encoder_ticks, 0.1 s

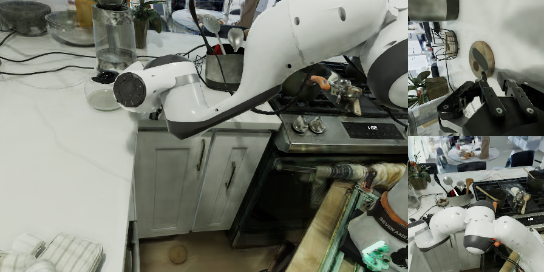R joints 45 41 -22 -88 -54 123 27, 729 173 26, 49 -69 -54, -30 44 -84, 29. Camera 215 635 445, 44 -64 -63, -74 -66 15
2558,2520,1793,1045,1437,3447,2351,29

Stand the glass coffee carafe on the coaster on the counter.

2564,2497,1798,1034,1453,3415,2340,28
